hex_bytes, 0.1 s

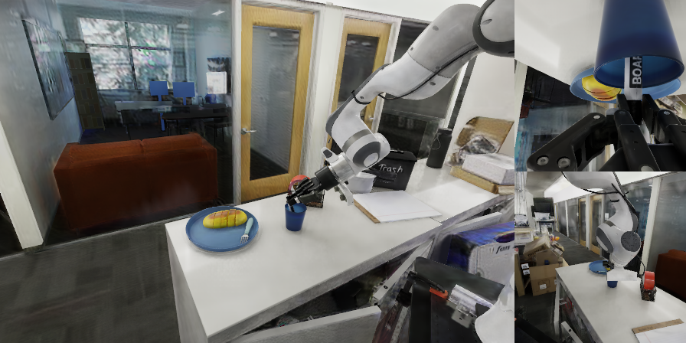R 129 432 771, -79 62 -2, 2 -1 -100, 16. Camera 541, 1 39 92, 100 -3 0

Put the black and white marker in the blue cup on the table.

7FD8037EE8237FD7FC91A
